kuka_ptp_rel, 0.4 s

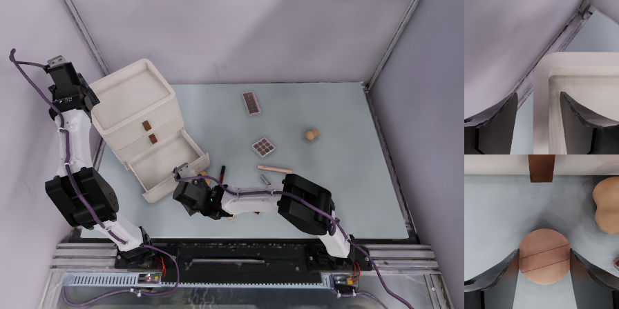R joints 74 120 81 -13 25 27, 194 161 34, 57 42 -71, 61 -79 2, 51. L joints 21 96 93 -29 -15 -9, 429 517 272, 68 53 -51, 62 -78 1, 45. Camera -175 7 949, 51 3 -86, 1 -100 -2

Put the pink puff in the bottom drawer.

R: PTP_REL {A1 -3.12, A2 0.41, A3 6.29, A4 0.17, A5 -2.53, A6 -2.17}
R: GRIP(44.4)
L: GRIP(44.5)
